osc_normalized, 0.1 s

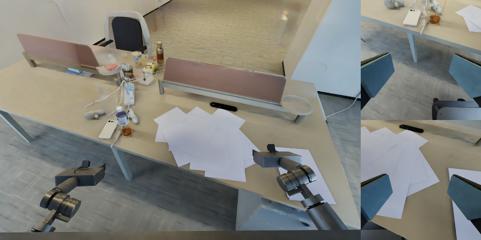R 530 -401 155, 73 -1 -68, 0 -100 2, 82. L 480 402 112, 75 1 -67, 2 -100 1, 82. Base. Camera 71 3 846, 70 -1 -71, -1 -100 1

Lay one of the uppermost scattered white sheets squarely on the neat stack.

[0.000, 0.000, 0.000, 0.000, 0.000, 0.000, -1.00, 0.000, 0.000, 0.000, 0.000, 0.000, 0.000, -1.00, 0.031, -0.003, 0.015]
